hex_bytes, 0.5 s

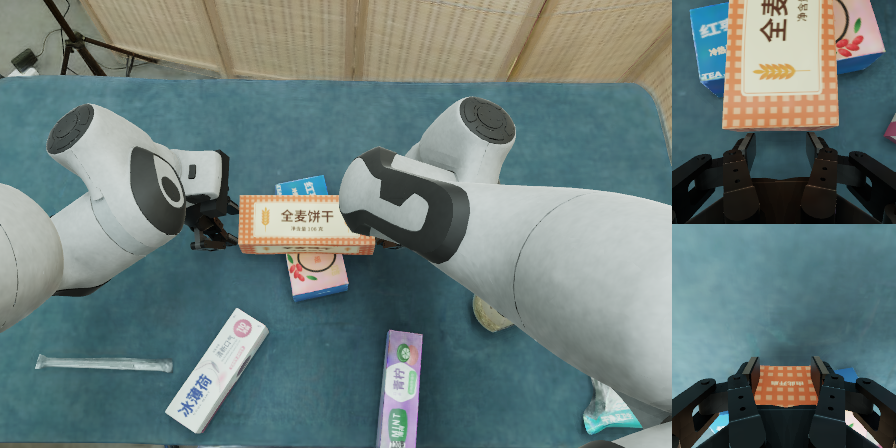R 86 774 299, -26 97 0, 1 0 -100, 46. L -169 774 297, 36 93 1, 3 0 -100, 46. Camera 852, 1 93 36, 100 -1 0

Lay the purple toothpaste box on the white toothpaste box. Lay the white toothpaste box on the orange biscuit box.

76F87E56C7EF81678D75A8E28855817F17D07A5755
